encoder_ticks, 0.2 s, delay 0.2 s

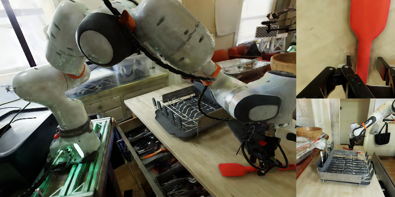R joints -36 52 22 -88 -26 136 4, 662 -216 15, -1 0 -100, 14 99 0, 44. Camera 293 -541 503, 4 90 -43, 99 -10 -12
1633,2641,2297,1043,1755,3600,2094,44

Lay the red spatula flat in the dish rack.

1633,2642,2296,1043,1755,3604,2094,40
